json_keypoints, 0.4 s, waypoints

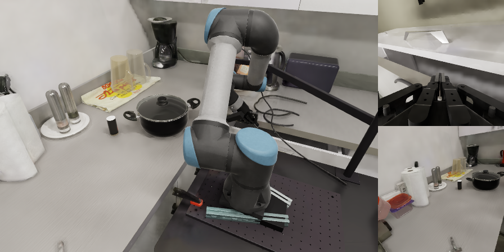R 505 65 -6, 27 -64 -72, 21 77 -61, 1. Camera -521 -38 675, 74 35 -58, 43 -91 0
{"arm": {"points": [472.9, 141.7, 80.3, 502.8, 56.7, 0.3, 507.2, 73.2, -12.7]}}

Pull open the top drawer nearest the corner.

{"arm": {"points": [474.7, 150.2, 49.7, 501.8, 66.3, -32.3, 505.8, 82.1, -44.6]}}
